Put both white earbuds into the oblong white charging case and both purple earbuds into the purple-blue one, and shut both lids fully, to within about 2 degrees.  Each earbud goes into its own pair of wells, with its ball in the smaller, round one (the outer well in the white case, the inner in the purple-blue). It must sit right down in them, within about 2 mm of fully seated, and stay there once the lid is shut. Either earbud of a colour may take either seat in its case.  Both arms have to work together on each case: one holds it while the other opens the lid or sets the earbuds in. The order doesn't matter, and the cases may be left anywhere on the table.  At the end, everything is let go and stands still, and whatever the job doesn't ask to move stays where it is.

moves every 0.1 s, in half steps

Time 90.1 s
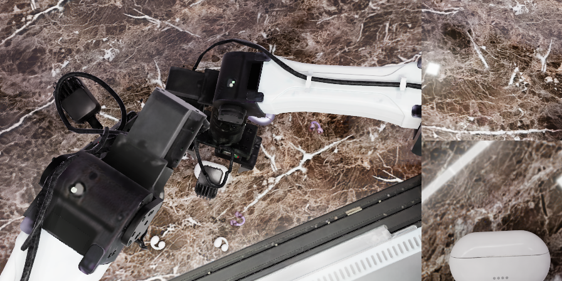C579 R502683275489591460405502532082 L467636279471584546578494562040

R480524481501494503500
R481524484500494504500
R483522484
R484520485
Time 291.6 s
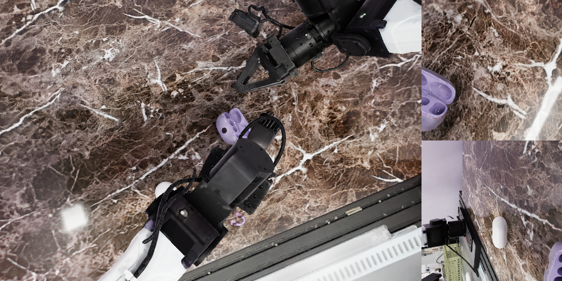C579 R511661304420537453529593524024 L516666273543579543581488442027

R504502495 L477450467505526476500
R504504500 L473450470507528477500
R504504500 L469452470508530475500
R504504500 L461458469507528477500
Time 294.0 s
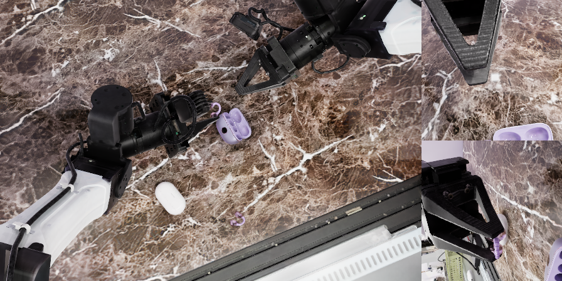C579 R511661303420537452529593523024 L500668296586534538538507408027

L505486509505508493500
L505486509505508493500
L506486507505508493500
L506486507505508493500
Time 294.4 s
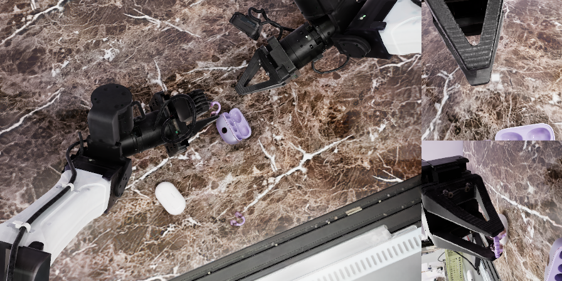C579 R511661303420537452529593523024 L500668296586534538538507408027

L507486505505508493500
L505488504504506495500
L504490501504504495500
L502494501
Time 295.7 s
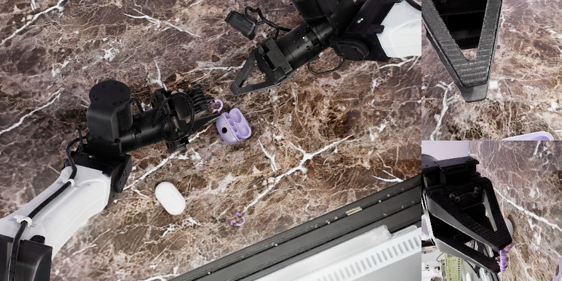C579 R508660302419535452525593526024 L501666297588530536535509407027

R473526487
R474524494
R474518496
R472516495
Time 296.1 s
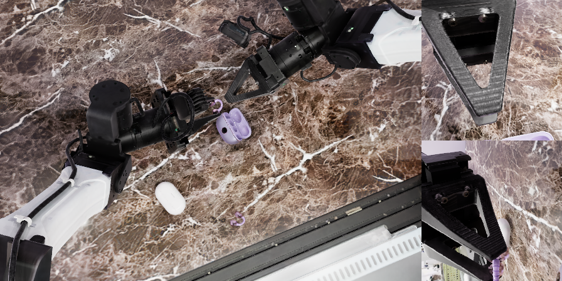C579 R506663300420536452526593526024 L501666297588530536535509407027

R472514495
R471512497
R477510499
R478508502
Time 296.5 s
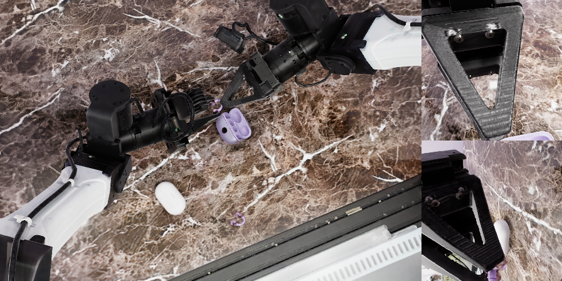C579 R505664298420536451526593526024 L501666297588530536535509407027

R478506502500500500500
R482508501
R485508500498498499500
R487508501
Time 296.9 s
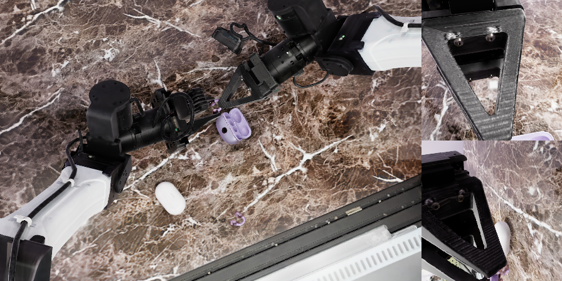C579 R504665298420536451526593526024 L501666297588530536535508407027

R488508504
R488506504
R488506502
R488504502
R491504501
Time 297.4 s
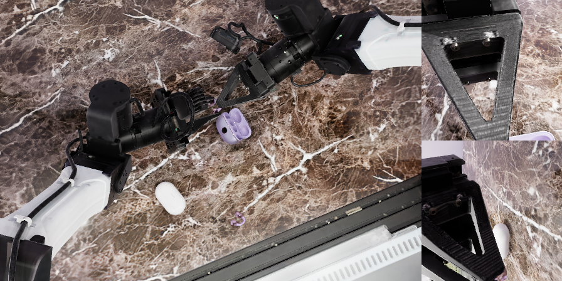C579 R503665299420536451526593526024 L501666297588530536535508407027

R494504500
hold
hold
hold
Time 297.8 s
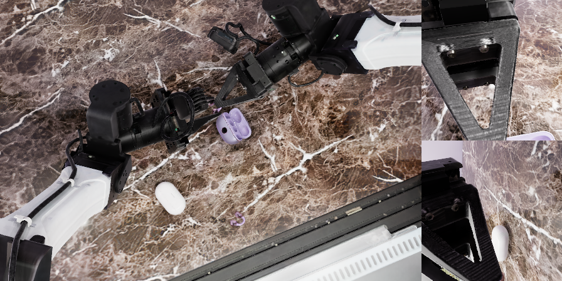C579 R502666299421536451526593526024 L501666297588530536535508407027

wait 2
R503500499
R504500501498498499500
R503500503498498499495
R500498504500498500495
R502500505500500500491
R503502503500500500491
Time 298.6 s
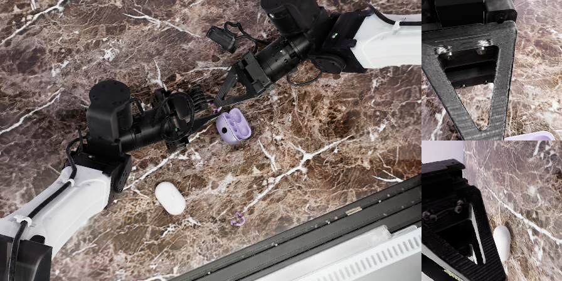C579 R502665299421536451526593525015 L501666297588530536535508407027

R505502504500500500492
R505502504500500500494
R505502504500500500495
R505502504500500500495
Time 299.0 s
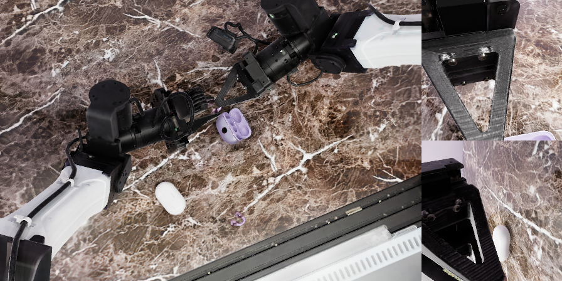C579 R502665299421536451527593525003 L500666297588530536536508407027

R503502503
hold
hold
R500500500 L502498501502500501514
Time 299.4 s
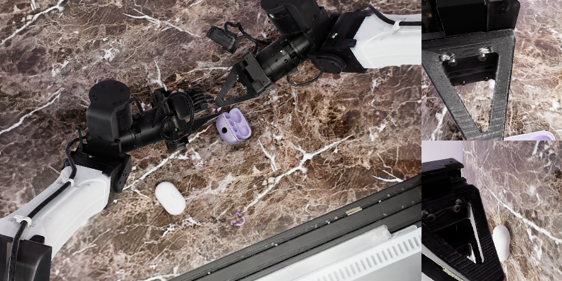C579 R502665299421536451527593525003 L500666297588530536536508407027

R497498501499500504506 L499496502503500499512
R499502502 L498498499500500500509
R502504501498502499500 L497500497
R502506501 L483502484497502501500
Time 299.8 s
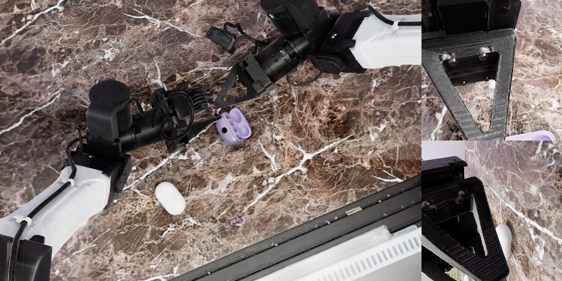C579 R502665298421535450525593525003 L500666297588530536536508407039

R501504503 L469502475495502502500
R507508505501508496500 L461522463487494512540
R508512507503512493500 L459538451484488519540
R525520508508520486500 L484542444484488524530
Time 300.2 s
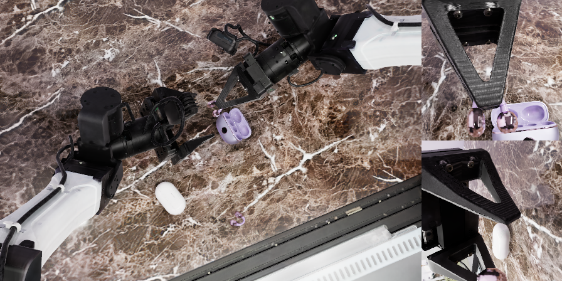C579 R502667298421536450527593525003 L495672294585538537540501408079

R537524510514530482500 L502548447488486525505
R551522514520540478500 L511544457491488522500
R549508522525544480500 L518534460493494519500
R531492525525538486500 L512516475497496512500
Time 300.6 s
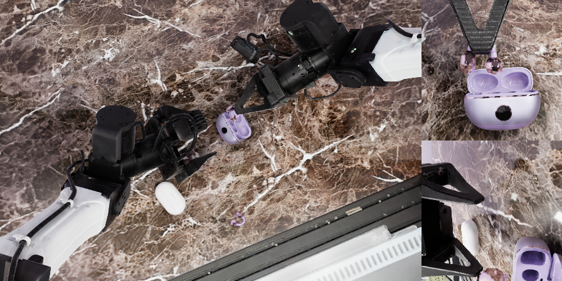C579 R511673298421548462542588525003 L495680288578550538544499410082

R523492522524534488500 L505498487500496504500
R519498516520530488500 L505490487
R523502512517528490500 L508488486503502499500
R522498511514526491500 L510486485
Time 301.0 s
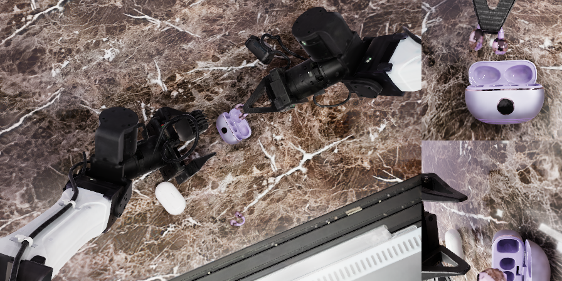C579 R515675299421556474550583526003 L495681288576552539546499411082

R514492512513522494500 L510484485505504498500
R510488513512520496500 L510484485505504498500
R511488511512518496500 L510484487505504498500
R512490507512518498500 L512482487505504498500
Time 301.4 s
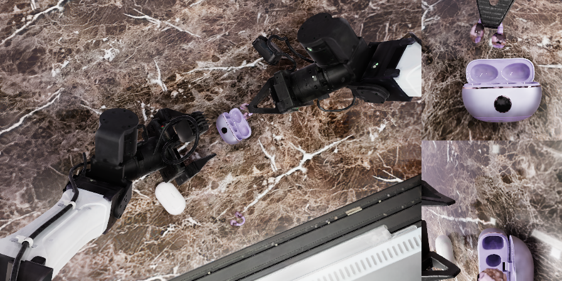C579 R517676299422559480554580526003 L495681287576552539546499411082

R509486504509512499500 L510480491505504498500
R503482499506508502500 L508482497505504498500
R497478501505506504500 L503488499
R497478503505506504500
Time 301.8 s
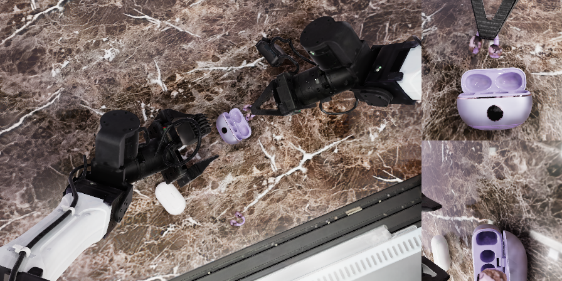C579 R518677299423560481556579525003 L496679286577550539545500411082

R497478503505506504500
R497478503505506504500
R497478503505506504500
R497478503505506504500
R499482504505506504500
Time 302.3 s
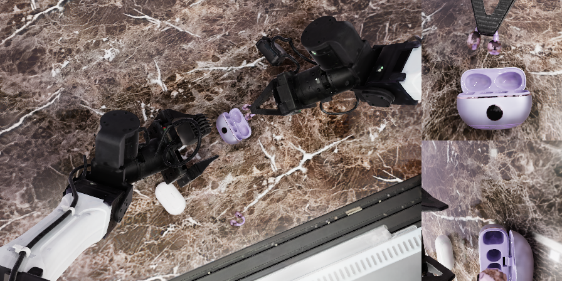C579 R518675299422559482555580526003 L496679286577550539545500411082

R500490504504506501500
R503500503
R501506503
R500504500
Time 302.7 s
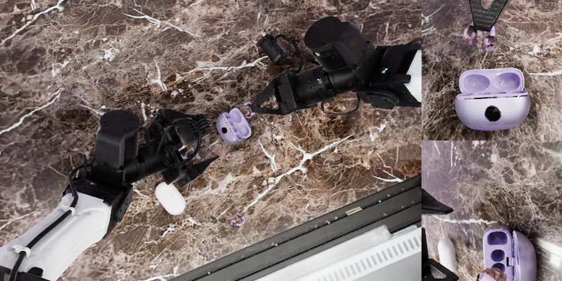C579 R518674299421560485555579525003 L496679286577550539545500410082

hold
hold
hold
hold
R499504502502500501500 L509504510504498500500
